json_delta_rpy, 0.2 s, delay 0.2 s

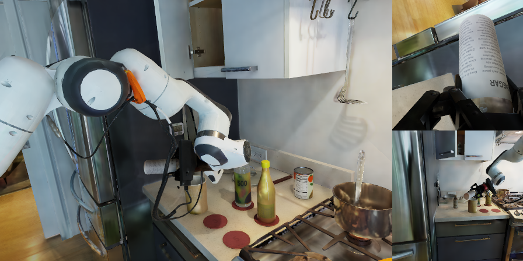R 642 104 196, -4 95 -30, 43 29 85, 53. Camera -1 -569 565, 75 62 -25, 62 -78 -9

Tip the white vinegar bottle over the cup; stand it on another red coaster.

{"arm": {"position": {"x": 0.3, "y": -0.8, "z": -0.8}, "rotation": {"roll": -0.1, "pitch": 0.2, "yaw": -0.1}, "grip": 0.13}}
